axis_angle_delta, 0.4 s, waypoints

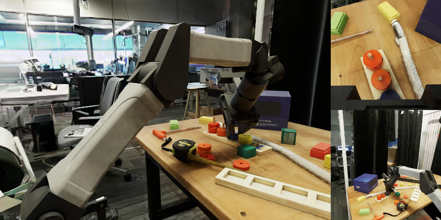R 519 75 28, 26 62 -74, 91 -41 -2, 33. Camera 14 -326 234, 54 82 -20, 83 -55 -2

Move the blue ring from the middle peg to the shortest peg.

position: -0.3 -0.1 6.5; rotation: -0.01 -1.00 0.00 7.9; gripper: 1.8
